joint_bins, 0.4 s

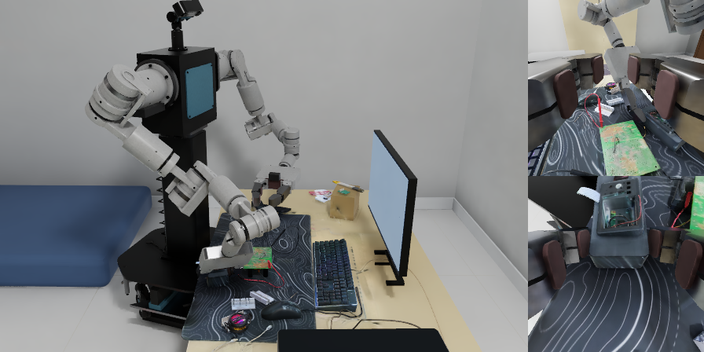R joints 137 -105 -26 -59 144 -123 17, 261 -278 30, -42 57 -70, 82 57 -3, 78. L joints -101 -65 148 -101 -110 29 90, 375 -120 258, 8 -99 -8, -100 -7 -4, 44. Camera 940 -1678 962, -32 88 -34, 94 34 0

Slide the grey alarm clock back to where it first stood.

128 125 126 130 127 129 129 195 128 128 128 128 128 128 128 114
